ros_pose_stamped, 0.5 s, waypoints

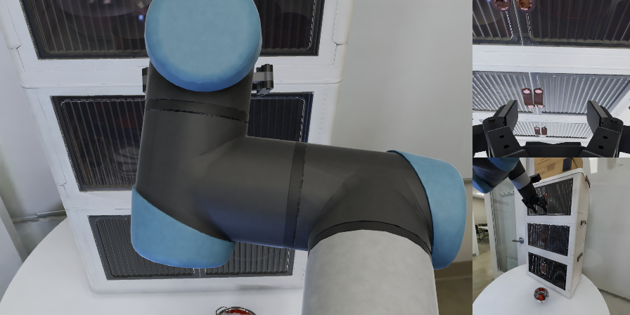R 671 -64 598, 73 -9 -67, -12 -99 -1, 67. Camera 167 -9 947, 73 -13 -67, -18 -98 -1
pose: {position: {x: 0.6709, y: -0.0640, z: 0.5979}, orientation: {x: 0.913, y: -0.058, z: 0.404, w: 0.022}}
gripper: {position: 0.0668}

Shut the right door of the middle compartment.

pose: {position: {x: 0.6608, y: -0.0618, z: 0.6070}, orientation: {x: 0.913, y: -0.057, z: 0.404, w: 0.022}}
gripper: {position: 0.0847}
